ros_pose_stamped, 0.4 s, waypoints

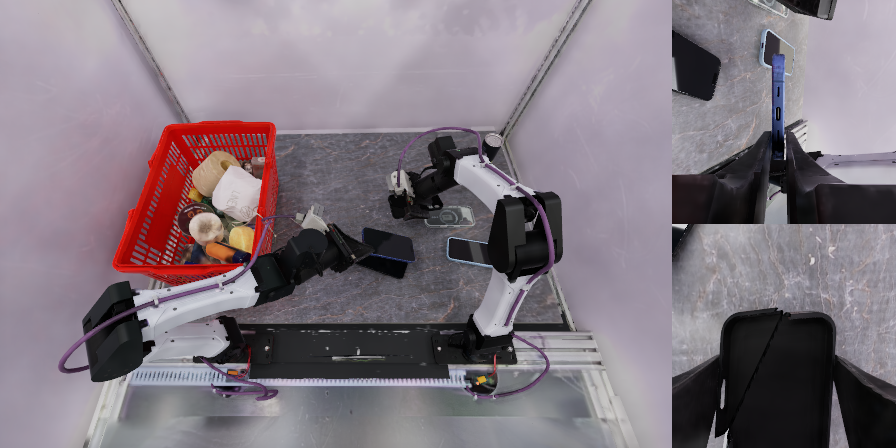R 382 -152 93, 3 67 -74, 97 17 20, 78. L 196 -32 193, 61 -69 -39, 4 -46 89, 8. Camera -109 17 851, 49 3 -87, 1 -100 -3
right_pose: {position: {x: 0.3816, y: -0.1518, z: 0.0932}, orientation: {x: -0.573, y: -0.736, z: -0.295, w: 0.208}}
right_gripper: {position: 0.0785}
left_pose: {position: {x: 0.1960, y: -0.0324, z: 0.1932}, orientation: {x: 0.812, y: 0.185, z: 0.266, w: 0.486}}
left_gripper: {position: 0.0077}

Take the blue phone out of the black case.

right_pose: {position: {x: 0.3760, y: -0.0988, z: 0.0653}, orientation: {x: -0.525, y: -0.789, z: -0.189, w: 0.258}}
right_gripper: {position: 0.0652}
left_pose: {position: {x: 0.1952, y: -0.0328, z: 0.1935}, orientation: {x: 0.812, y: 0.184, z: 0.265, w: 0.487}}
left_gripper: {position: 0.0000}
